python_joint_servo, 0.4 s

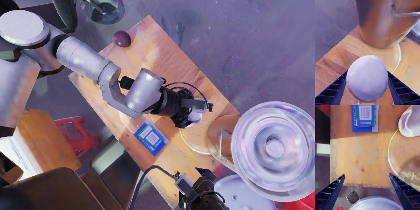R joints -65 -80 67 -133 -83 66 -116, 257 -175 181, -3 26 -96, 100 10 0, 96. L joints -68 58 -70 -112 -130 -42 -124, 446 11 206, 46 -55 -70, -76 -65 0, 77. Camera 306 74 761, 9 9 -99, 75 -66 1
right.servo_j([-1.131, -1.400, 1.169, -2.325, -1.454, 1.149, -2.026])
right.gripper.move(0.096)
left.servo_j([-1.183, 1.015, -1.214, -1.959, -2.269, -0.725, -2.172])
left.gripper.move(0.077)

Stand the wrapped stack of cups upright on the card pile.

left.servo_j([-1.188, 1.024, -1.206, -1.982, -2.265, -0.741, -2.183])
left.gripper.move(0.036)
